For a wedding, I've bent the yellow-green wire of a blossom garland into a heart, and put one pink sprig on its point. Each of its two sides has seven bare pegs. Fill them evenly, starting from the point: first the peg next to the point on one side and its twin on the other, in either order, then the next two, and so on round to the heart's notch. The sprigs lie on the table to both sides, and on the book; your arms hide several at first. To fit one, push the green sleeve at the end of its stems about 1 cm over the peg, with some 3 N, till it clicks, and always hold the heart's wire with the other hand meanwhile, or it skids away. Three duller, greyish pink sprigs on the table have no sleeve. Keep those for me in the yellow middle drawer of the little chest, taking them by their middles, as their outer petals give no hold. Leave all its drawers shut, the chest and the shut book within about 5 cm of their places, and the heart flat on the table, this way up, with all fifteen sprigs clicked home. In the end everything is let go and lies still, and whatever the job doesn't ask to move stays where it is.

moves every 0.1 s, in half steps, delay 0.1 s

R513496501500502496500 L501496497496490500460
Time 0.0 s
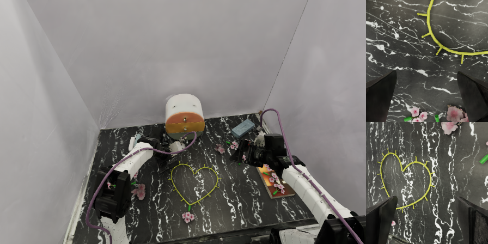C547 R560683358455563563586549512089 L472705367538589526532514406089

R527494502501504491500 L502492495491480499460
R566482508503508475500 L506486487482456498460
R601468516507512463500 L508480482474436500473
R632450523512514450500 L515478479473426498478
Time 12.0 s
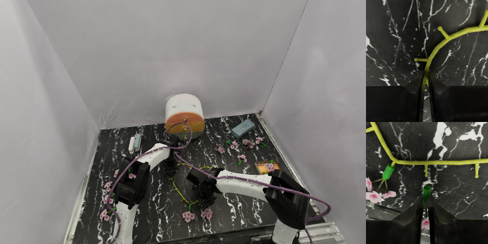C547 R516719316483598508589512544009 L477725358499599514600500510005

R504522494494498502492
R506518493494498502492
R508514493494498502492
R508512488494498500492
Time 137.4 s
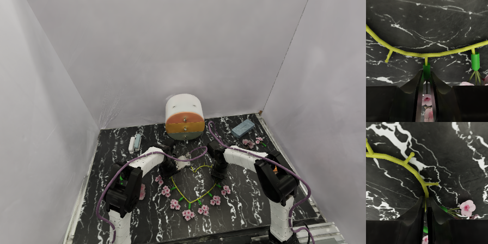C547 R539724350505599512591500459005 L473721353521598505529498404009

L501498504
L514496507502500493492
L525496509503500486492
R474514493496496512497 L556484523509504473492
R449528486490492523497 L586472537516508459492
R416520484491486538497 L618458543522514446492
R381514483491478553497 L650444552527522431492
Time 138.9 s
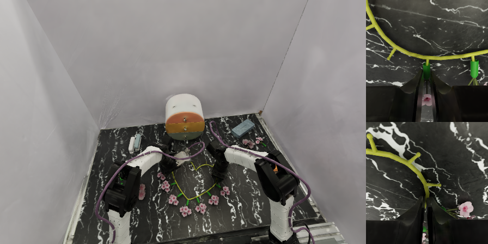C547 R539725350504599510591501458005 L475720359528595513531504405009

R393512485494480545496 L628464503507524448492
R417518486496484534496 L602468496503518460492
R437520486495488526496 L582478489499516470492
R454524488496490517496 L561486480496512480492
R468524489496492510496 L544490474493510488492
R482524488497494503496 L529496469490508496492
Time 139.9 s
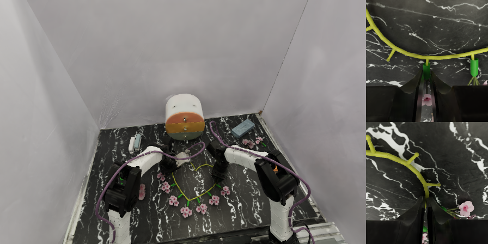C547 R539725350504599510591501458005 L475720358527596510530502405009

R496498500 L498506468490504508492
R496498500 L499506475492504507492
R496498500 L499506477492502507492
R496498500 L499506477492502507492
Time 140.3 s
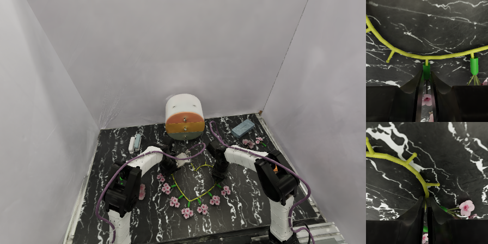C547 R539725350504599510591500458005 L475720356527596508530500405009

R496498500 L497506477492502507492
R496498500 L498504479494502507492
R496498500 L499504481494502507492
R494498500 L499504487495502504492
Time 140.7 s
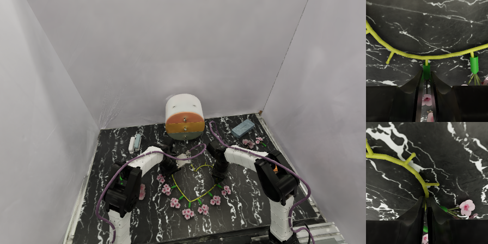C547 R539725350505599511591500458005 L474720355525596507529499404009

R496498500 L499504492
R496498500
hold
hold
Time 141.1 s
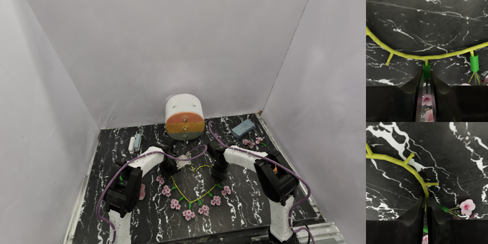C547 R539725350506599511591499459005 L474720353524597505529498404009

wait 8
R500496500500500500519 L503502501502500499514
R500492500500500500519 L503500503502500499514
R502484499500500500516 L505498502502500499512
R509478496 L496498501
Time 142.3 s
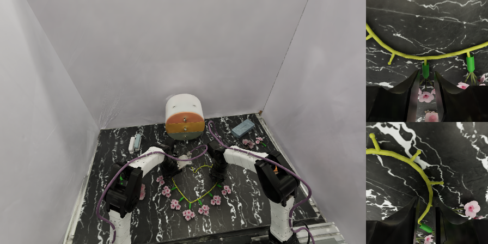C547 R537724350504599513592502460021 L476720353526596505527498404021

R513468499501502497500 L488480507507496502500
R513460499504502499500 L485464510512496502500
R510436504510504503500 L479430513519494499506
R509420505513504506500 L473396513526492496506
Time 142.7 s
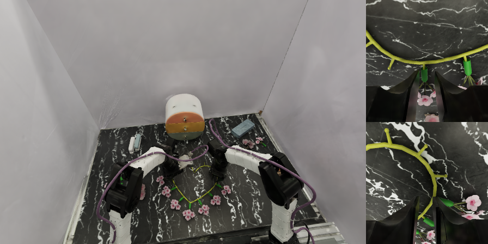C547 R536719351500598517592507460022 L478720353528596505527498404023

R510424503508508503506 L436392502525484497505
R512438497500510500506 L401404490517476500500
R508456499491514495505 L347444477506464504500
R504468500486518493500 L310474472498458507500
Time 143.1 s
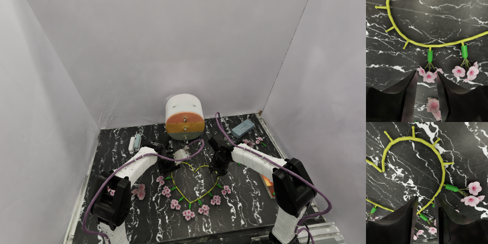C547 R534707353494596526590516459027 L473705354533593519532508405028

R487476516484526491500 L294492463494458507500
R472492528481530490500 L296494463496462506500
R474516527478530487500 L305490463500466504500
R485534517476526484500 L313490462501468504500
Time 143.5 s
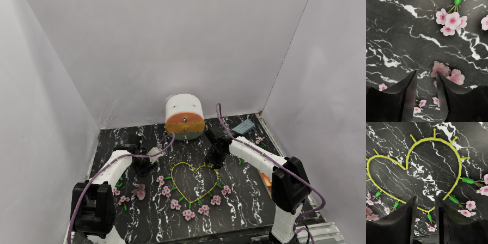C547 R528699359493596528585521451028 L443704351528593524554506416028

R497536510476526482500 L335510464499470503500
R497530514478526483500 L357530466498470501500
R484546530479534485500 L404554474498476501500
R477566539478542483500 L438570486498480501500
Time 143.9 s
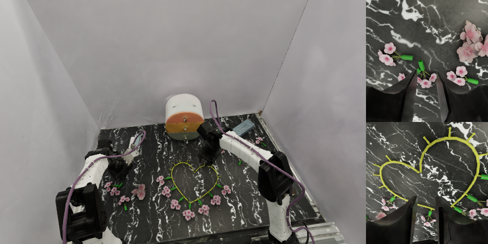C547 R521699364495597523579518441028 L418705347524592530570505428028

R486590529476544482500 L466566496499488503500
R503602514477542481500 L477552501499490503500
R526588494479532480500 L477528503501490504500
R532564494484526483500 L478514500500490504500
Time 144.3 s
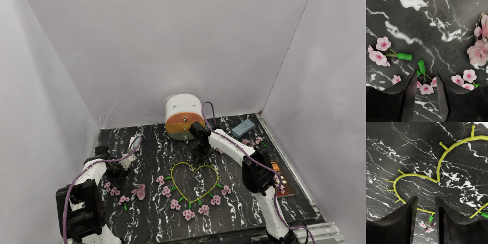C547 R514708370498598518568514428028 L415714346525592531572504431028

R534550493489516483500 L479510495498492505500
R534548493488510481500 L479510491495492504500
R536548492488506481500 L480510488495492504500
R536546492488504481500 L481510486495492504500
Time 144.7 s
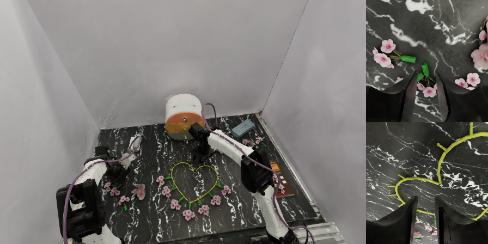C547 R513709370499599517562514423028 L415714348524591533573506431028

R536546492488504481500 L481510486495492504500
R536546492488504481500 L484508487495494504500
R533542491489504483500 L486504493495496504500
R527526492490502487500 L492502497
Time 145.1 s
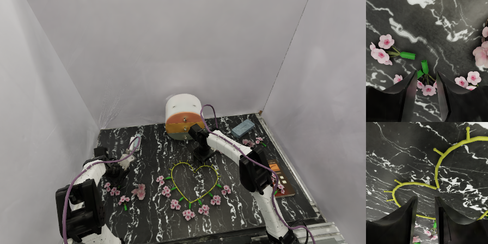C547 R515713370503599515562510422028 L414715346523592533574505433028

R517506495495502493500 L497502497
R508494499
R503492503
R500492506
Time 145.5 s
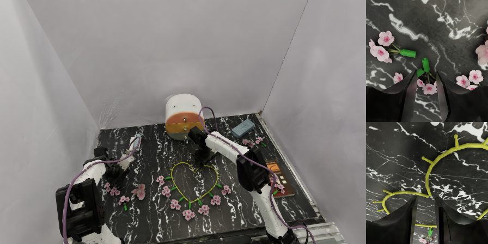C547 R517716368508599511562504422028 L413716346521592532575505434028

R498492507
R498492507
R498492505
R498492505 L501496502
R495494504 L501496502
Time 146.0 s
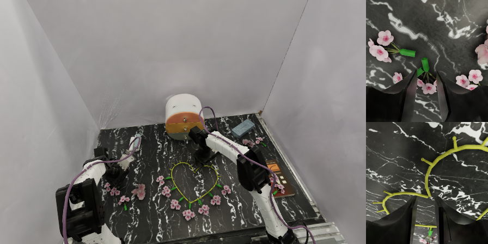C547 R518716368508599511562504422028 L413716346521593531575505434028

R496494501 L500496504
R496494501 L500496504
L500496504
L500496504
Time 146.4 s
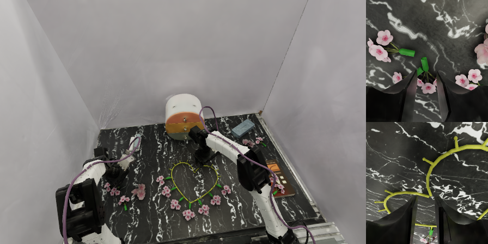C547 R517715369508599512562505422028 L413716346521593531575505434028

hold
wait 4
L501512502
R496496501 L501522502497502499500
R498500501 L501532502495502498500
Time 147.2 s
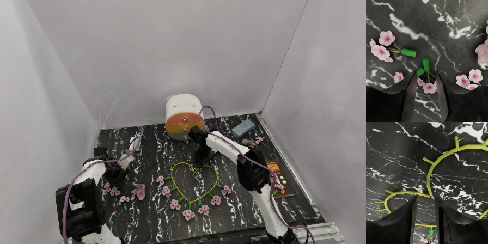C547 R517715369507599512562505422028 L413715346521593531575505434028

R498504501 L499542503492502497500
R499518498 L498538505
R501526497495500498500 L497530508499502498500
R502536495494500496500 L498518512
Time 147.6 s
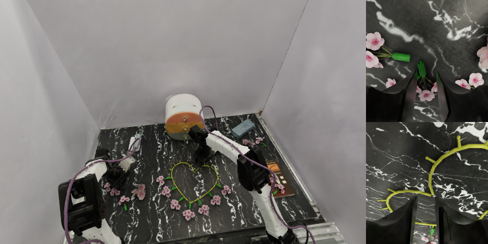C547 R517715370507599513562506422028 L413721345523594526575499434028

R502546495491500495500 L497512510
R502554495491500495500 L497510510
R500560496491500495500 L498508507
R501556497491500495500 L500510500500502500500
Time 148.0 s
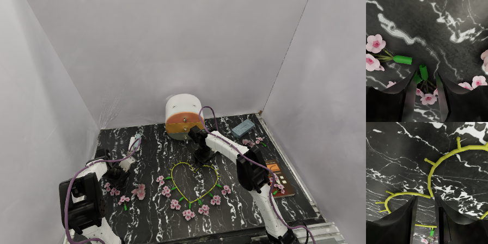C547 R517717369508599511562504422028 L413722346523594526575500434028

R499552498494500496500 L499508496497502499500
R498546501 L498508490
R498540501 L499508486495502498500
R498536501 L498508484495502498500
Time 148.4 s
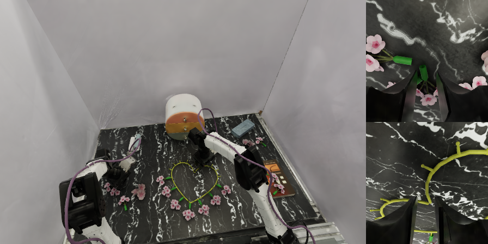C547 R517720369509599509562502422028 L413722346523594526575500434028

R497536499 L500510483493502498500
R499536498 L499510486495502498500
R501536497 L500508489
R500534496 L500508489
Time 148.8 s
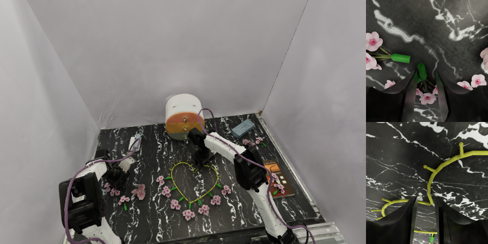C547 R517721370509599510562502422028 L413722345524594525575499434028

R502524495 L501508491
R504514494497500497473 L499508492497504499472
R502506495497500499473 L499508492497504499472
R502500495497500499483 L500506494497502499483
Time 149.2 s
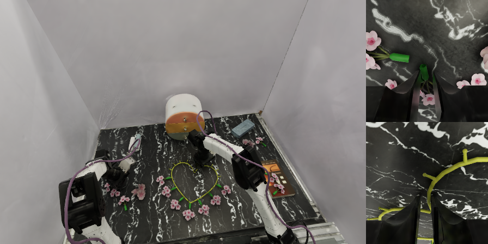C547 R517724369510599509562501421011 L412723344524594524575498434013

R502500495 L502506495497502499492
R502500495 L502506495497500499492
R500500496 L500506496497500499492
R500500496 L500506496
R500500496 L500504496
L500504496
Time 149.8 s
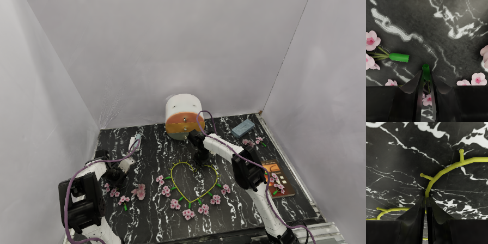C547 R517724369510599509562501421005 L412723344524594524574498433009

L501504497
L501504497
L501504497
L501504497
L501504497
L501504497
L501504497
L501504497
L501504497
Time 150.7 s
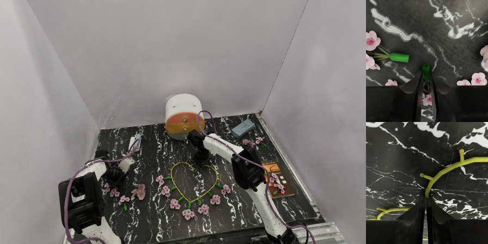C547 R517724369510599508562501421005 L412723344525594524574498433009

L501504497
L500488500503500503492
L498472505510500504492
L501432513521504509492
L503390518530508516492
L528368521529524523492
L551360525524538529492
L600388540516560535492
L630416552507572538492
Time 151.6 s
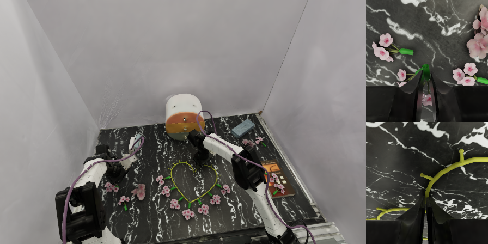C547 R517724369510599508562501421005 L417709346520593529565509425009

L648444558503578540492
L651460565501578540492
L642476566500574539492
L640480565498574538492
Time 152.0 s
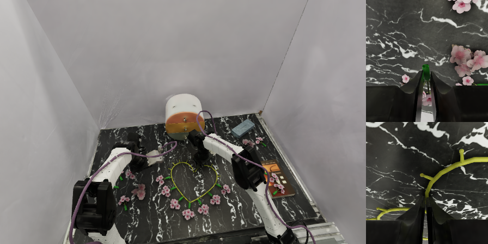C547 R517724369510599508562501421005 L443704356516597520525516405009

L625482560500570532492
L613484556500568528492
L574508535498562522492
L546526523497556520492
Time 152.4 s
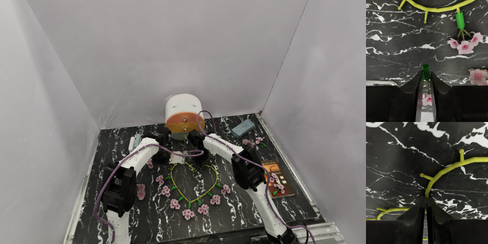C547 R517724369510599508562501421005 L465707366508599513486514402009

L517540510500542515492
L509540512502532510492
L509532512506520504492
L511528513509512501492
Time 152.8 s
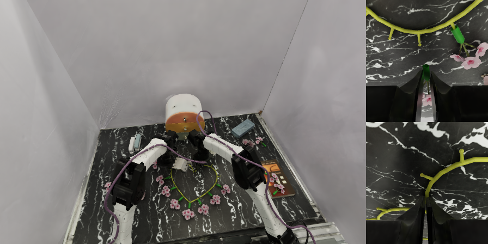C547 R517724369510599508562501421005 L467716366503600504466505406009

L515516516512506497492
L517506515513504495492
L519496516513504495492
L521494515510502494492
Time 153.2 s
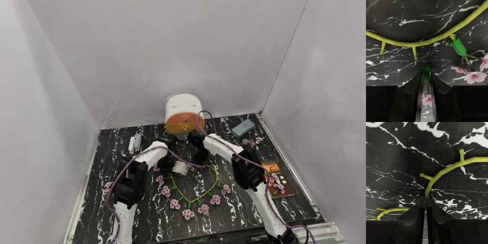C547 R517724369510599508562501421005 L467722366503600504463504407009

L520488513510502494492
L520488512509502494492
L519484510509502494492
L519484510509502494492
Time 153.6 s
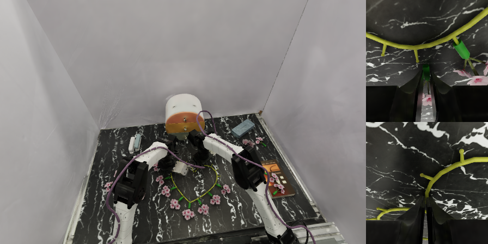C547 R517724369510599508562501421005 L467723366503600504462505407009

L517484510509502494492
L519484510509502494492
L516484509509502494492
L513486506507502495492
L507486502
L504486500
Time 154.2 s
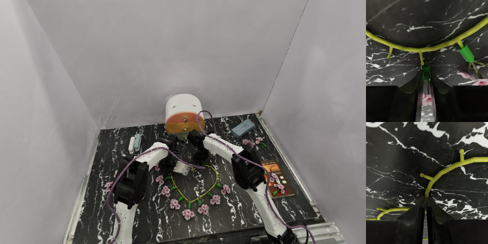C547 R517724369510599508562501421005 L469723367504600507462508408009

L504486500
L503486501
L501486502
L499488503
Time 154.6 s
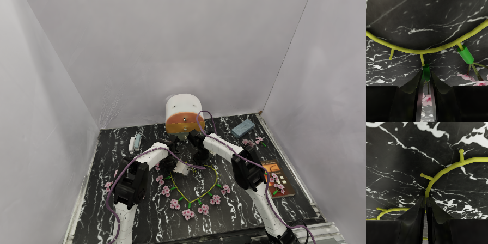C547 R517724369510599508562501421005 L470722367506600507461509408009

L496490501
L496494501
L496496500
L496498500
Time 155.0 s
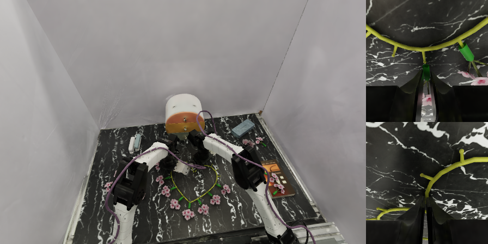C547 R517724369510599508562501421005 L470721367506599508461510408009

L496500500
L496500500
L496500501
hold
L496500501
L497500503
L497500503
L497500503
hold
L507500502500498496492
L518500502498500490492
L522502500497498488492
L523502499496498484492
L528502500498498484492
L530502499497498482492
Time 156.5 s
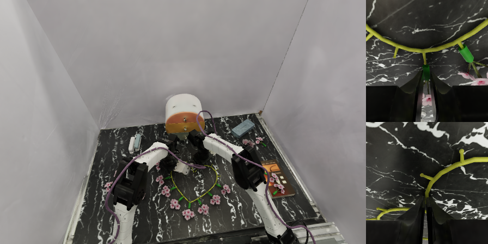C547 R517724369510599508562501421005 L471721367508599507461510408009

L532502498497498482492
L532502498496496480492
R478522504499502509497 L552494501498500473492
R454542508499504520497 L572488504499504464492
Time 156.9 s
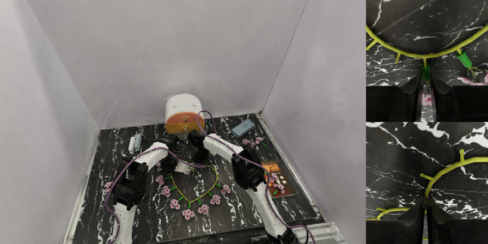C547 R517724369510599508562501421005 L473721367513599506462510408009

R422536520504506533497 L598482502499510453492
R396528531508510546497 L624478498499516442492
R387526534511510549497 L632476497500518440492
R377522538512510553497 L640474496499520438492
